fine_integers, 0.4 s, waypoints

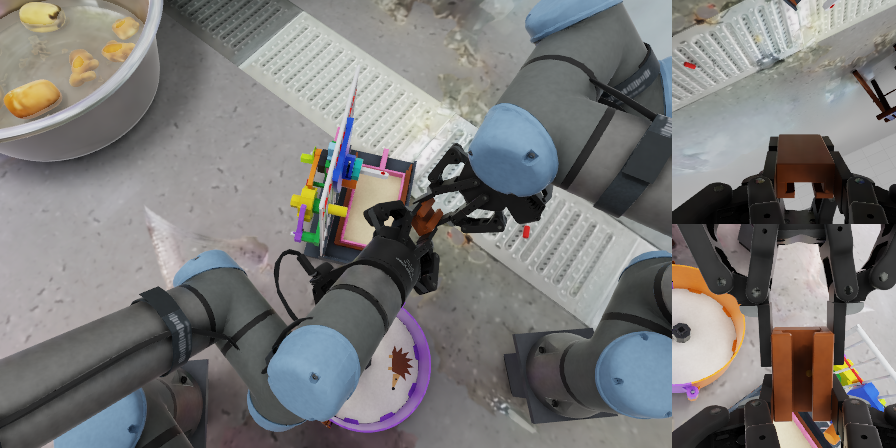R 256 -92 414, -7 65 -75, 77 52 38, 37. L 234 -72 431, 65 -55 -53, 76 53 38, 37. Camera 43 84 973, 34 -6 -94, -8 -100 3
25591,-9188,41369,-10908,-24108,-8538,3680,23413,-7234,43083,11772,17779,-1405,3677

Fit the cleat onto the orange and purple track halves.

25605,-9183,41378,-10884,-24113,-8553,5166,23419,-7241,43085,11778,17796,-1401,27
